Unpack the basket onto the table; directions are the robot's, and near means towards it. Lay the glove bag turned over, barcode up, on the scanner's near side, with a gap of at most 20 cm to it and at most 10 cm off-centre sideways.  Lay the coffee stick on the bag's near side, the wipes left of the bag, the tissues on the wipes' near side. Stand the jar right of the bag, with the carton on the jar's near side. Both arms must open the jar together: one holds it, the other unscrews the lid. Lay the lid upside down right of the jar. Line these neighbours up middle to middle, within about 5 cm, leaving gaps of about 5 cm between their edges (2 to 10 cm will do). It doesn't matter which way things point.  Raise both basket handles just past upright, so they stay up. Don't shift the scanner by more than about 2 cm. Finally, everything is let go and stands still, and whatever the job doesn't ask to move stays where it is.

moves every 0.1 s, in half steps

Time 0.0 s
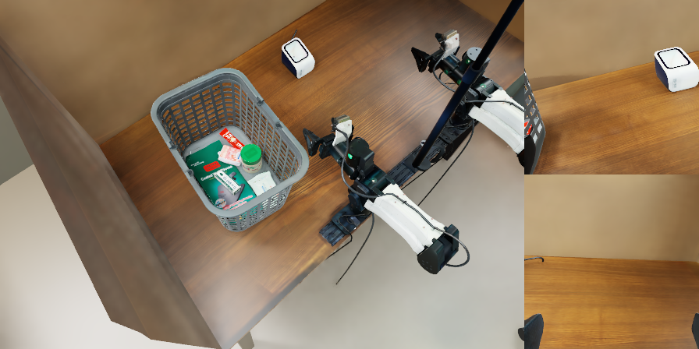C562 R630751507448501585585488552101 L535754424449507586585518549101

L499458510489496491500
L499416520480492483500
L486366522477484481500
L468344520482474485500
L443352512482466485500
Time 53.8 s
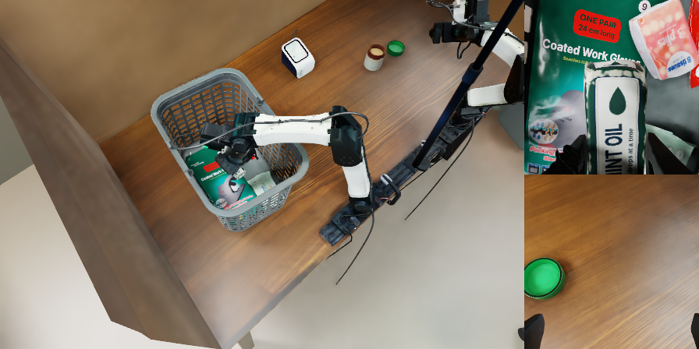C562 R655762531490567574599500513100 L470764393480596520571500570035

L493442499500506518500
L493448499500506516500
L493450499500506516500
L493450499500504516500
L493452499500504516500
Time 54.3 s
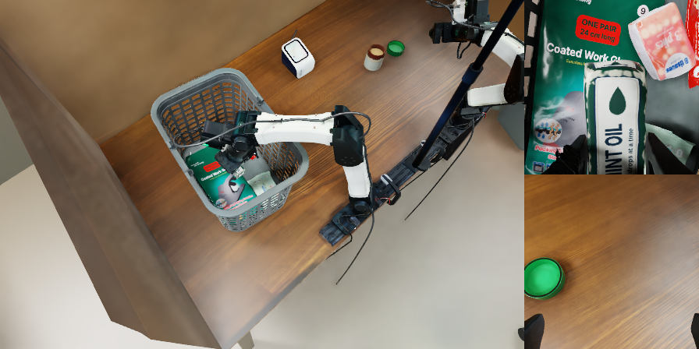C562 R655762531490567574599500513100 L469762393478595520572502569035

L494458498500504513500
L496474499498502509500
L498492499
hold
L500504497
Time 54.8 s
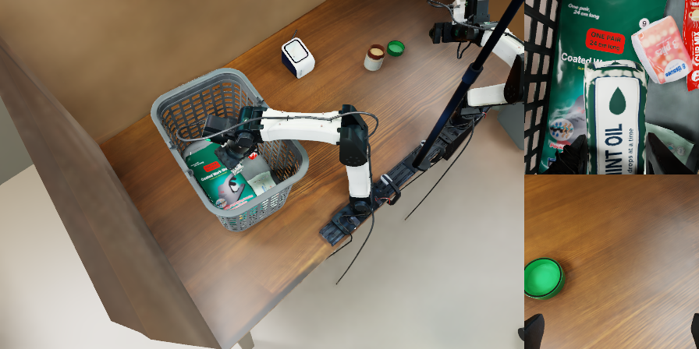C562 R655762531490567574599500513100 L469757393473594520573506568035

L501504498
hold
hold
hold
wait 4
L514458509500504506500
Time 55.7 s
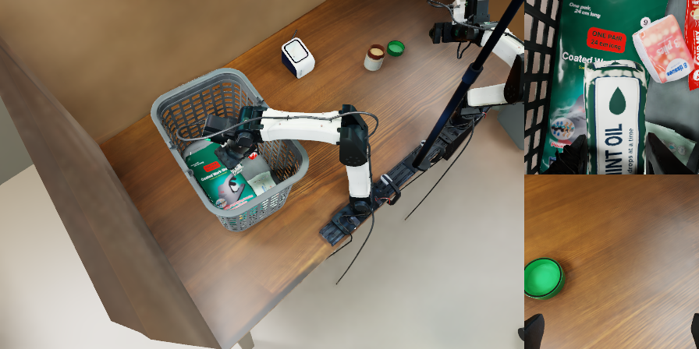C562 R655762531490567574599500513100 L469757393474594520573506568035

L526412516501510514500
L532370527502514523500
L530346533503516531500
L539352538501518530500
L543368539499518526500
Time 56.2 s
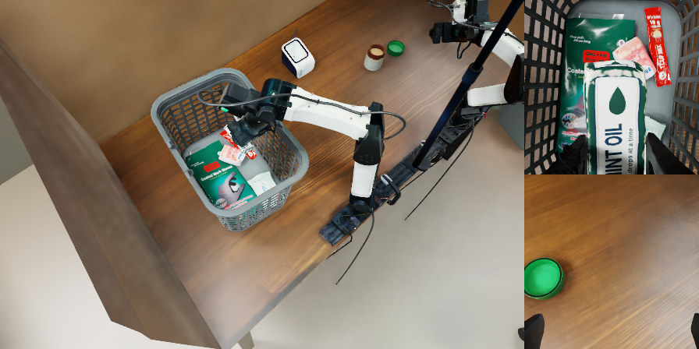C562 R655762531490567574599500513100 L478732400464590524578515560035

L552384547499520523500
L560392553499520523500
L561420554500518518500
L557442551498514514500
L555462546498510509500
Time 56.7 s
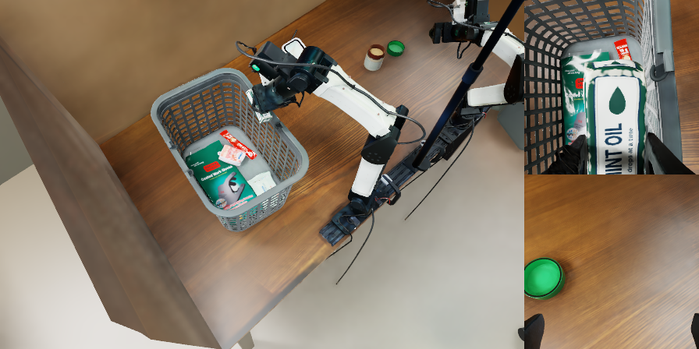C562 R655762531490567574599500513100 L492714413458586530585525546035

L534476531499504504500
L534486531500502503500
L543494539499504502500
L555498549500506500500
L543504533498502499500
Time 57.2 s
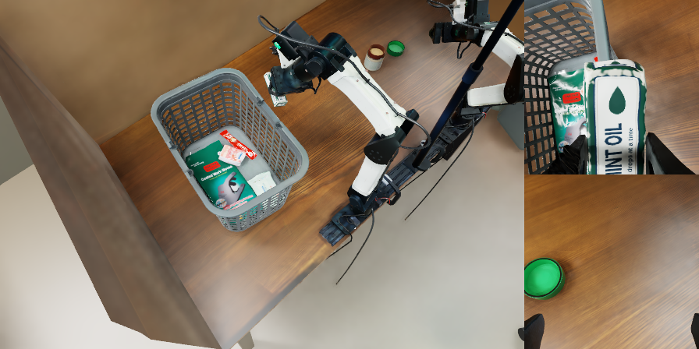C562 R655762531490567574599500513100 L503711423459584534588528537035

L540516531497500495500
L544526537494502492500
L555530546494504492500
L541524532495500493500
L540524531495500493500
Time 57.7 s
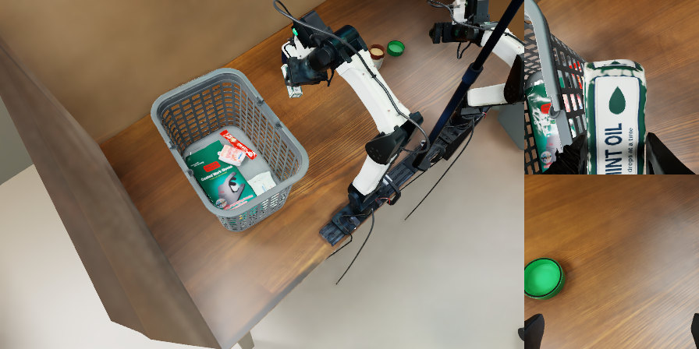C562 R655762531490567574599500513100 L514714432464586535592526530035

L544524535494500495500
L554530545492504494500
L538526532494500495500
L535532532492498494500
L542538538492500494500
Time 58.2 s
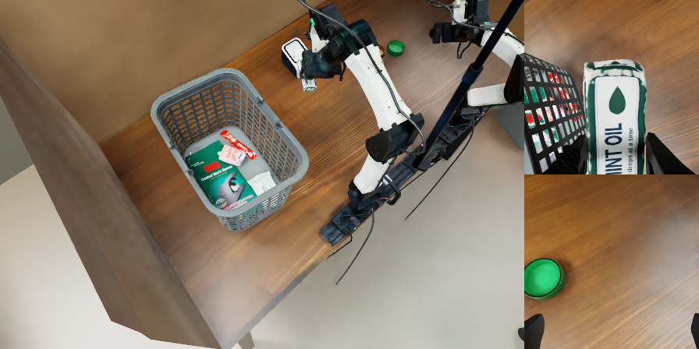C562 R655762531490567574599500513100 L525717440468588536594525523035

L551544548492502491500
L533538538492500494500
L533540541492500494500
L538548548490500494500
L550556555488502493500
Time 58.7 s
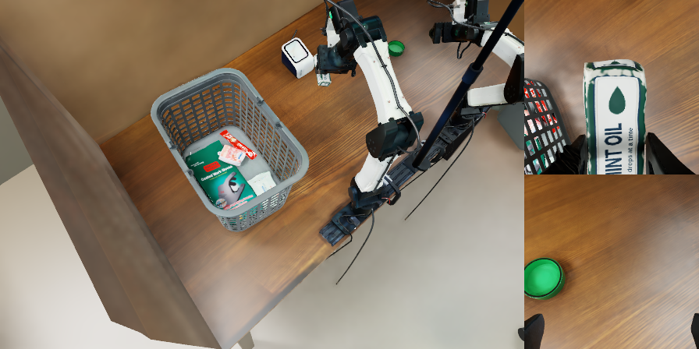C562 R655762531490567574599500513100 L537721448474589536596522515035

L534550544488500493500
L535548542490500494500
L539550546490500494500
L553556555490504494500
L538552542490500494500
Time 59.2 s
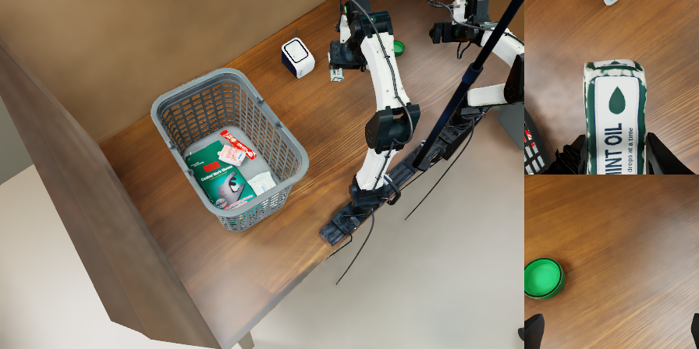C562 R655762531490567574599500513100 L548727457480591535598519508035

L537552539488500495500
L543552542488500495500
L556558552490504494500
L539550544491500495500
L539548541493500496500
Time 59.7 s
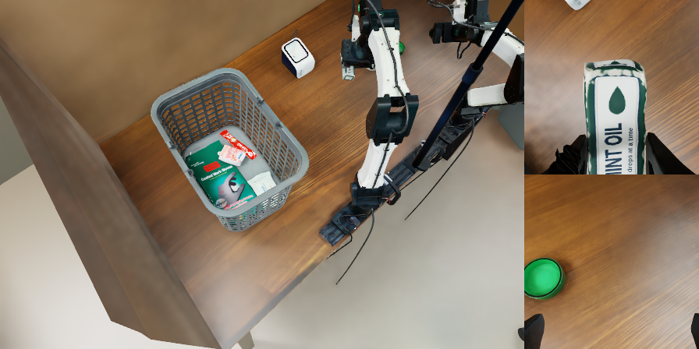C562 R655762531490567574599500513100 L558734464484593533599516503035

L546550544493502496500
L560558550491504495500
L543552539491502495500
L542548540493500496500
L549546544495502496500
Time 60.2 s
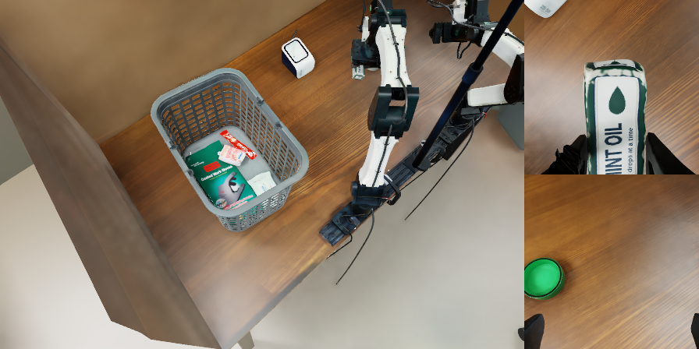C562 R655762531490567574599500513100 L569741470487594531599514497035

L563552553495504493500
L548544543494502495500
L546544541495502493500
L554544545497504495500
L565552550497506495500
